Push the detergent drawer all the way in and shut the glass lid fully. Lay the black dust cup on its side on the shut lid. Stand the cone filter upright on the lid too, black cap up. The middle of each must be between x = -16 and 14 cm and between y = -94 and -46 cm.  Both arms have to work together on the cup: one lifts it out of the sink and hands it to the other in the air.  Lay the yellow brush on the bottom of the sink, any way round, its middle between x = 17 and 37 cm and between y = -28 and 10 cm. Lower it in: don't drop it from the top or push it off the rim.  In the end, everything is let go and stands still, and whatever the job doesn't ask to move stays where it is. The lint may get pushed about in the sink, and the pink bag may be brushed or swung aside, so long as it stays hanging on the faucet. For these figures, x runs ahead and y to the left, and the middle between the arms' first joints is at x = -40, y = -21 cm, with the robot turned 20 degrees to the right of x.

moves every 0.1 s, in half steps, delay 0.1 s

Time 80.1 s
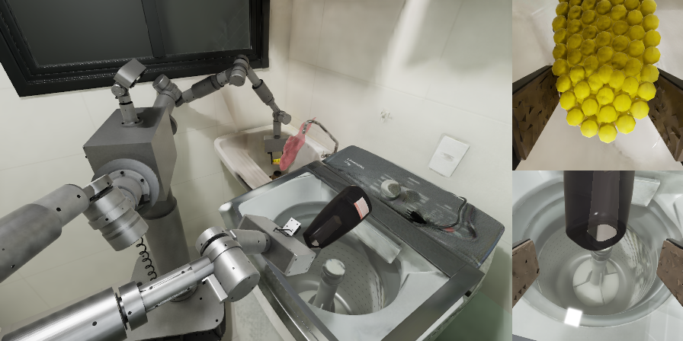C534 R527625352561562550566496425079e414564254 L531705563506600500600494502054e484556524

L504540513493494491490e508516562
L499508504
hold
hold
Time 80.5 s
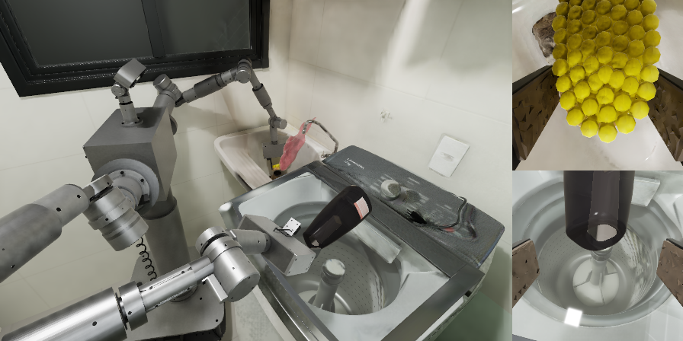C534 R527625352561561550566496425079e414564254 L532713566512599496599489506054e487560538

hold
L501502494e501502496
L503504478498508498490e500500498
L504506456495516493490e500496502
L504506440491520491490e498494502
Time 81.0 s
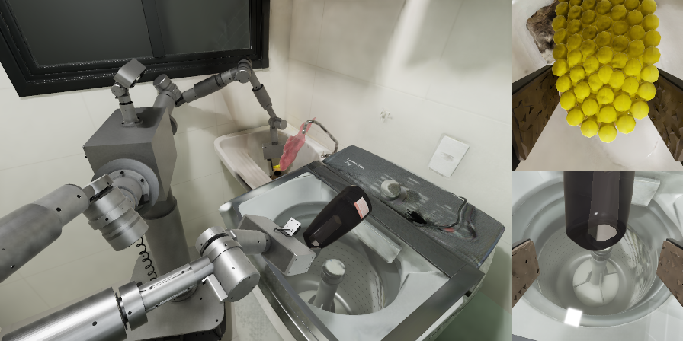C534 R527625352561561550566496425079e414564254 L533714562514599494599486499054e487559538

L503506430491524491490e498494502
L502504424493526489490e498492502
L502502422494526487490e497490504
L500500425494526487490e497492504
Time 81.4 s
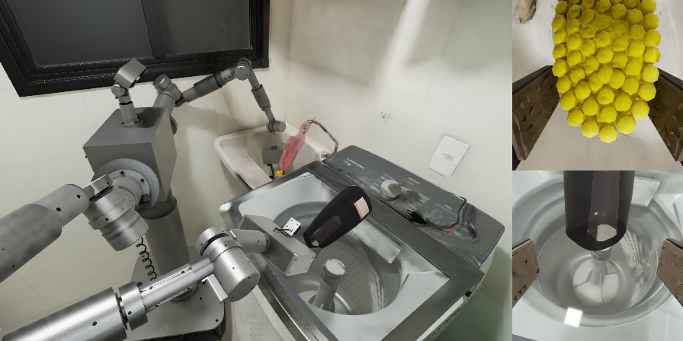C534 R527625352561561550566496425079e414564254 L533715546520597485595477480054e486558538

L497498433495522489490e498492502
L495498445497518492490e498492502
L498498457499514494490e498494502
L497498475501508496490e498496500
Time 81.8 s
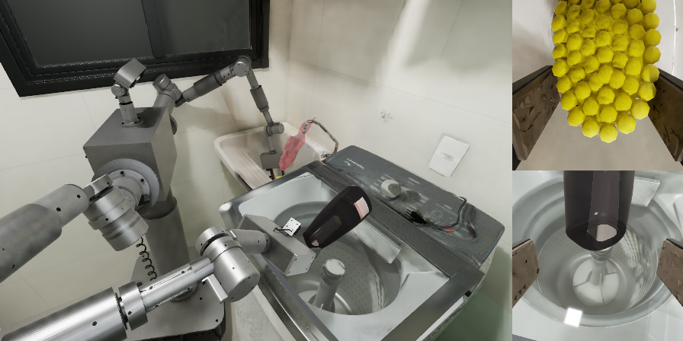C534 R527625352561561550566496425079e414564254 L533715534524595480590470467054e486556539

L499498490e500498500
hold
hold
hold
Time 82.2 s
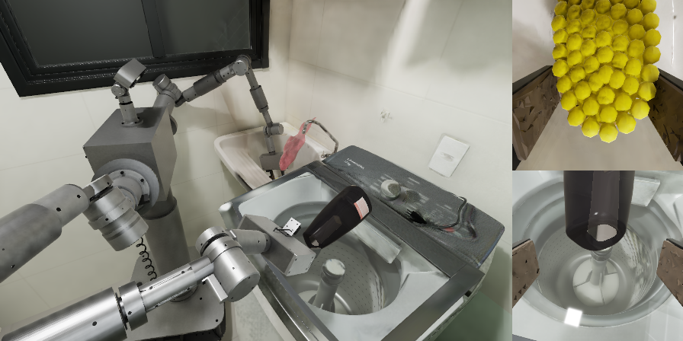C534 R527625352561561550566496425079e414564254 L532715533524595479589470466054e486555539

hold
L500496512502500500490e497496504
L504486535508498501490e495486507
L507484539508498501490e493484507
L506490519e497492506
L501498504
